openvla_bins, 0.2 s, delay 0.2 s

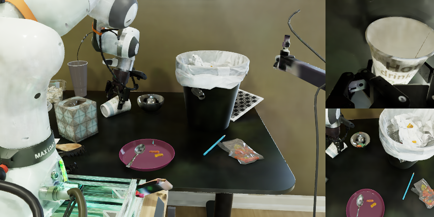R -218 -11 1334, -25 96 16, 69 29 -66, 78. Camera 562, 0 -92 -40

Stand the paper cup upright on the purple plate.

130 128 130 128 128 128 226
